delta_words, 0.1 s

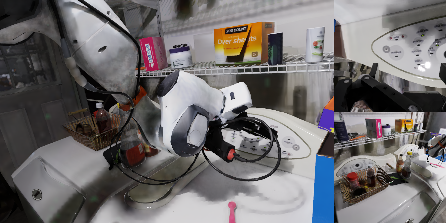R 238 275 582, 73 59 35, -43 -1 90, 89. Camera 416, -4 29 96, 99 13 0

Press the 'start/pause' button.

R down 1 tipaway 0
